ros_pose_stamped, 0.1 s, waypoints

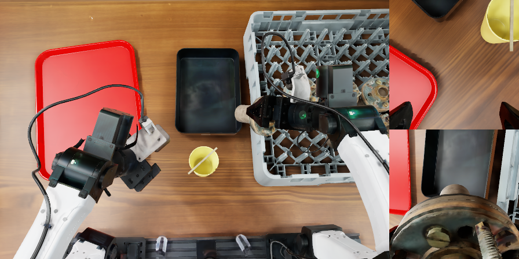R 304 -143 194, 35 56 -75, 11 -82 -56, 93. L 207 138 174, 26 -30 -92, -76 -65 0, 76. Camera 42 30 909, 30 -1 -95, -3 -100 0
right_pose: {position: {x: 0.3042, y: -0.1434, z: 0.1936}, orientation: {x: -0.936, y: 0.002, z: -0.185, w: 0.300}}
right_gripper: {position: 0.0930}
left_pose: {position: {x: 0.2072, y: 0.1383, z: 0.1739}, orientation: {x: 0.890, y: -0.409, z: 0.185, w: 0.086}}
left_gripper: {position: 0.0756}

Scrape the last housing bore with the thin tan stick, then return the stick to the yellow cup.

right_pose: {position: {x: 0.3003, y: -0.1693, z: 0.2141}, orientation: {x: -0.955, y: -0.130, z: -0.181, w: 0.198}}
right_gripper: {position: 0.0524}
left_pose: {position: {x: 0.2063, y: 0.1379, z: 0.1739}, orientation: {x: 0.889, y: -0.409, z: 0.187, w: 0.087}}
left_gripper: {position: 0.0753}
